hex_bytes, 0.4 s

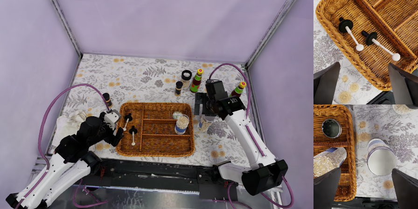R 248 792 406, 0 85 52, 100 2 -4, 81. L -173 829 324, 54 58 61, 75 0 -66, 76. Camera 990, 2 87 49, 100 -2 0

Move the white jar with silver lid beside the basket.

7178C87B37F689680409E8008008008008008001AC
